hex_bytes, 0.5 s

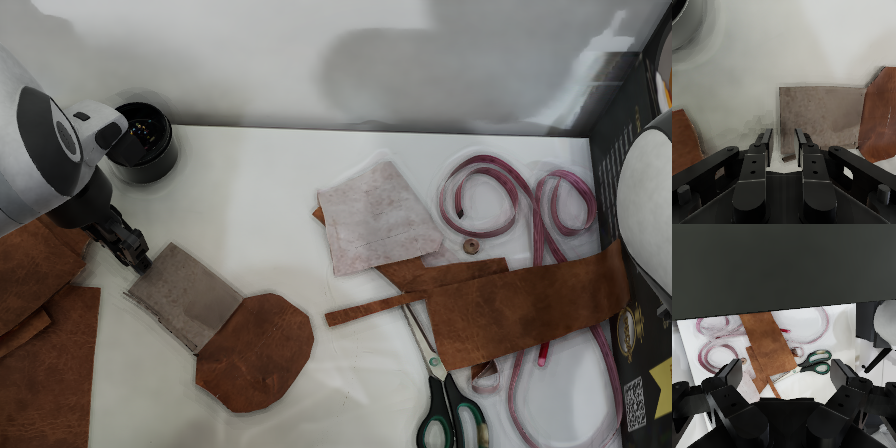R 275 580 234, -2 100 -2, -14 -2 -99, 85. L -246 841 345, 28 94 -20, 76 -34 -55, 22. Camera 882, 0 91 42, 100 0 0

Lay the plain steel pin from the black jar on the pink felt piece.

8008008008008008000037F98167ED80080A7E6BDC
